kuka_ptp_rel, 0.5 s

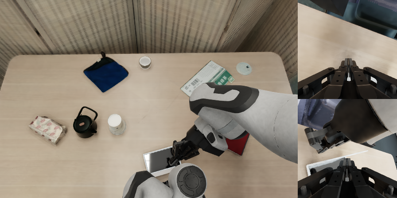R joints -55 4 61 -155 42 112 100, 235 -78 113, -55 60 -58, 7 73 68, 1. L joints 38 -19 -114 -157 -46 161 81, 176 -95 40, 7 -1 -100, -37 93 -3, 1. Camera 121 -3 880, 42 2 -91, 2 -100 -2

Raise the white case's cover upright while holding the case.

R: PTP_REL {A1 -0.01, A2 0.00, A3 0.11, A4 -0.21, A5 0.11, A6 0.19, A7 -0.06}
R: GRIP(0.4)
L: PTP_REL {A1 -0.40, A2 -0.12, A3 0.34, A4 0.05, A5 -0.03, A6 -0.18, A7 -0.01}
L: GRIP(0.0)
